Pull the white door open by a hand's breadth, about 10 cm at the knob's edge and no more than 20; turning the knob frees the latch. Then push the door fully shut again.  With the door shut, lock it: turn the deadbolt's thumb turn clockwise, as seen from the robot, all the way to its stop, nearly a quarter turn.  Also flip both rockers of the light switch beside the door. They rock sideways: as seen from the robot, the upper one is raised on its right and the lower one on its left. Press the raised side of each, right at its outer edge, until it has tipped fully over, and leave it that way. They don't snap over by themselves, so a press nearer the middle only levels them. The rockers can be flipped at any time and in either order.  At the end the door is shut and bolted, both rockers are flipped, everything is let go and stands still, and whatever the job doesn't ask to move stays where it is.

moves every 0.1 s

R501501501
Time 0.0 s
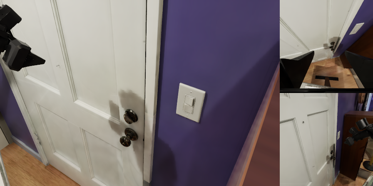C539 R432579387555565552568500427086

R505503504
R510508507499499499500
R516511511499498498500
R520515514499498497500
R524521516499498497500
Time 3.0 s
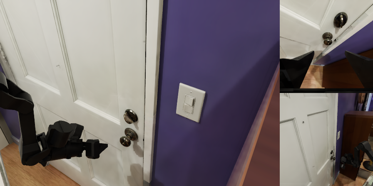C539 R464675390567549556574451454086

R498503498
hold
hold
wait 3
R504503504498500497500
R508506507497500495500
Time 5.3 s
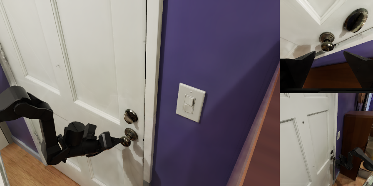C539 R479686402580536548555424466079

R508504506497500496500
R509503506498500497489
R511505506499500499489
R513504508
R512505507499500499500
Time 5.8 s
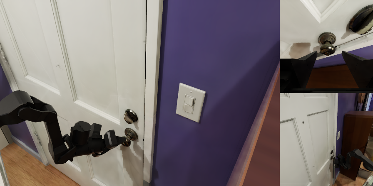C539 R484689405581534547551420468069

R513505507
R512505508500500498500
R512503506
R509504505
R507502504
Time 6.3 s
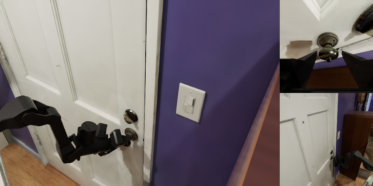C539 R489691409582532548550419469069

R504501502499501500467
R501500501499500500467
R501500500500500500482
R500500500500500500490
R500500500500500500490
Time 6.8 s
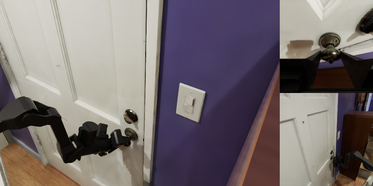C539 R489693409581533548551419469047

R500499501500500500490
hold
hold
hold
hold
R501499500505500506490
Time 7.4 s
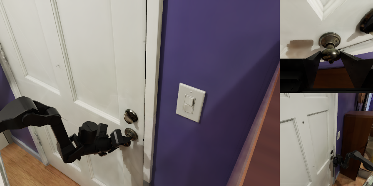C539 R489693409581533548551419469047

R502499498509500513490
R502498498511500516490
R502499499511500517490
R501500499510499517490
R501500499511499516490
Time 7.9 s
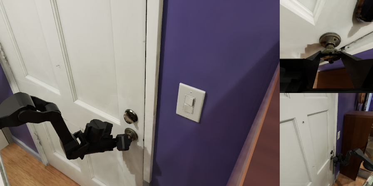C539 R488693410569547555571445457047

R502498499511500516490
R501499499511500516490
R501499499511500516490
R501500499511500516490
R501499499511499516490
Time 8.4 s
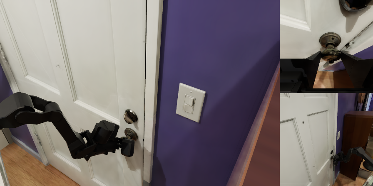C539 R488693410556553563582472450047

R501500499511499516490
R498499495506501510490
R495500489502502503490
R492501486
R493500486500503500490
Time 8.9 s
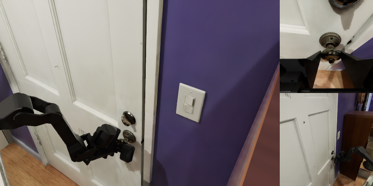C539 R485693407549555567584490447047

R493501486500503500490
R493500486500503500490
R496500490
R495500490
R495500489500502499490
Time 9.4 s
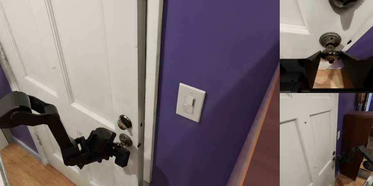C539 R481693402551555566583490444047

R492500487
R493500487500503500490
R493500488
R493500488500503500490
R495500490
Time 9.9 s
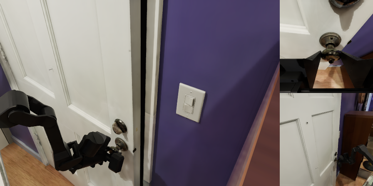C539 R477693397553555564581490442047

R495500491
R496500492500502500490
R495500492
R497499493
R497500493
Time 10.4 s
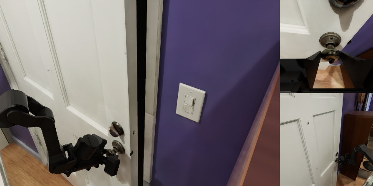C539 R475693393554555563580490440047

R498500493500502500490
R497500494
R498500494
R498500496
R499501495
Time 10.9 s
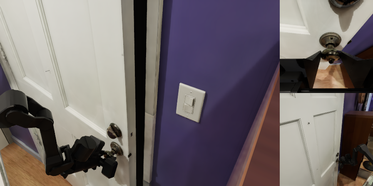C539 R473693391555556562579490439047

R498500495500501500490
R498500494
R498500495500502499490
R499500495
R498501495
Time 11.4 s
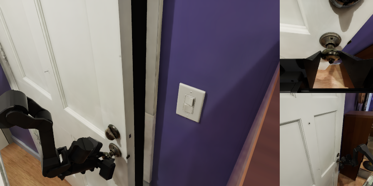C539 R472693390556555562578489439047

R498500495
R498500495
R500500496
R501500497
R501501498
R502500498
R502500498
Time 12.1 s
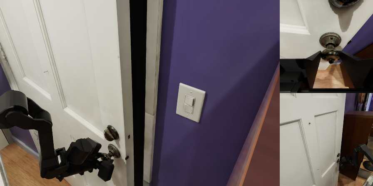C539 R471693389556555562578490438047

R501500499
hold
R502499499
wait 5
R505499504
R508499508500499500490
R512497512
R512497511500499500490
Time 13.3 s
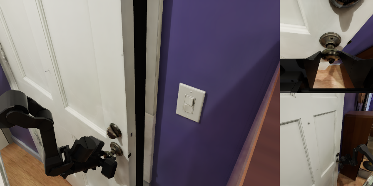C539 R473693392555555563579490440047

R511498511500498500490
R510497510
R511497511
R510498511500498499490
R512497513
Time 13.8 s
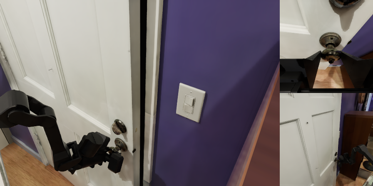C539 R478693397553555564581489443047

R512497512501498500490
R511497512
R511497510
R510498510500499500490
R510498511500498499490
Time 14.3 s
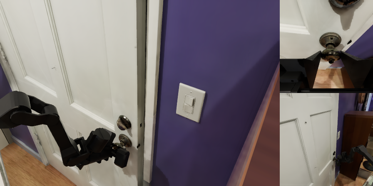C539 R482693403550556566583490445047

R511497513
R511498512500499499490
R511497513500498500490
R510497511
R508497508
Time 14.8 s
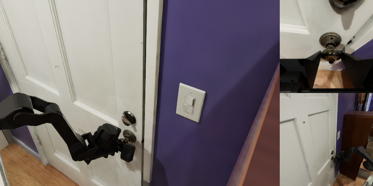C539 R486693408548556568585490448047

R507497506501499499490
R506497506
R506497507
R504499504496500494490
R503498501491501487490
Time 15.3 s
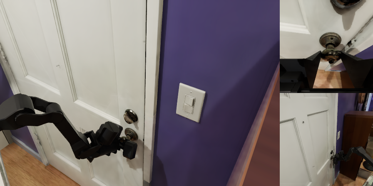C539 R488693410550555567585484449047

R503497500489501483490
R502498500489501482490
R503497500490501482490
R502498500490501483490
R503497500490502483490
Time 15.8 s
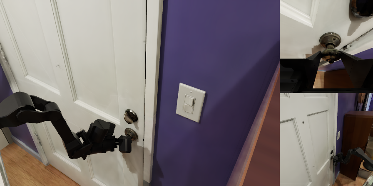C539 R488693410564550558576454455047

R503496501490501483490
R503497500489502483490
R503496500489501483490
R502496501490501482490
R502497501490501482490
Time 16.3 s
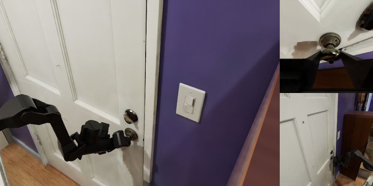C539 R489693410579537549556424468047

R503496500494501489522
R503496501499501496522
R502498501501500500515
R499500502
R499499503
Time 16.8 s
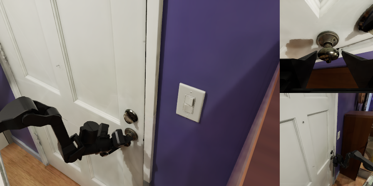C539 R491692409582533547550419470068

R499499502
R499499502
hold
R494498498
R489497495
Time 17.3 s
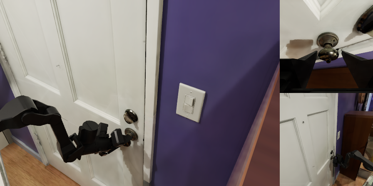C539 R489691408582533547550419470068

R488496493
R488495494
R487496493
R487496492
R487495492
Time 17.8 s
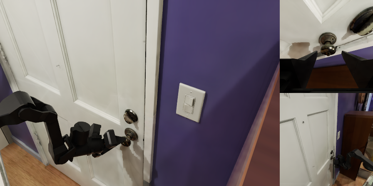C539 R483689405582533548550419470068

R492496495
R496492498502499500492
R498488498504497499492
R497485497506495499500
R497486497506495499500
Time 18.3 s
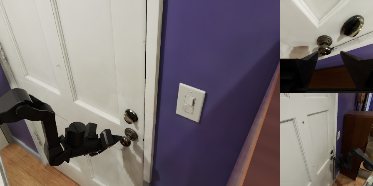C539 R480684404580529553551421467060

R499486499505495500489
R502486501505494499489
R504485502506494499500
R505485501506495499500
R504488501505496500500
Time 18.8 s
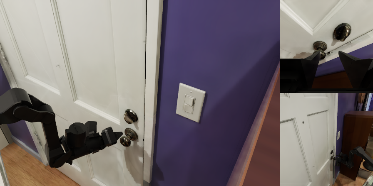C539 R482677404575523562554424464050

R503488502505495499489
R503487501505495499490
R504485502506495499500
R504485502506495499500
R504488501505495499500
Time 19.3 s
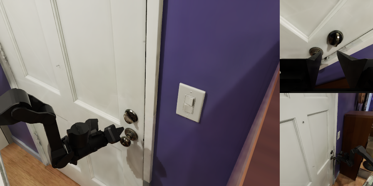C539 R483671406570517569556427461041

R504488501505495499489
R504486501506495500489
R504485501506495499500
R504485501506495499500
R503488501505496499500
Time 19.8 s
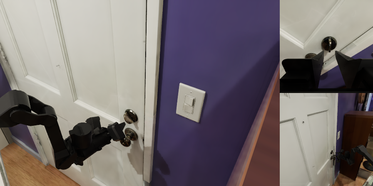C539 R486664406563508577559431458031

R501494501502497500500
hold
hold
hold
hold
R502501503500500500491
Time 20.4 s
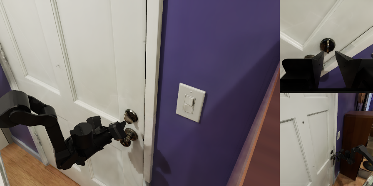C539 R486662407562507578560431458026

R505500506500501500491
R506500508
R505500508
R505500506
R504499505
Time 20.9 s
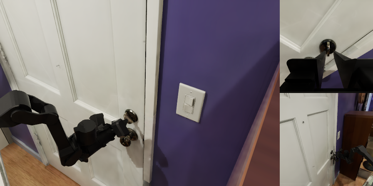C539 R488663410563507578559431458022

R503500505
R504500504
R503500504
R502500504
R503500503
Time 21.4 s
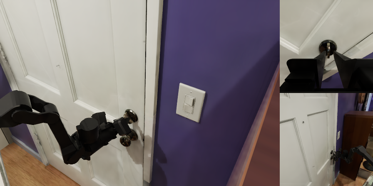C539 R490663412563507578559431458022

R503500505
R503501505
R503500504
R502500502
R502500503
